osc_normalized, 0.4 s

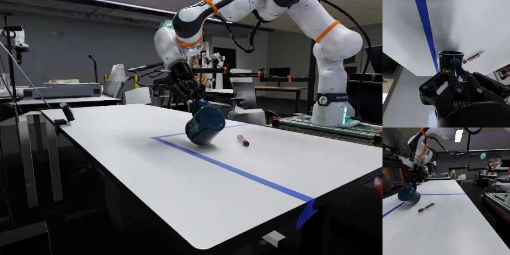R 658 -72 121, -4 64 -77, -100 -6 0, 25. Camera 1140 661 218, -52 -83 -19, -85 53 -1

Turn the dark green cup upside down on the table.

[0.011, -0.222, -0.194, 0.073, 0.007, -0.004, 0.99]
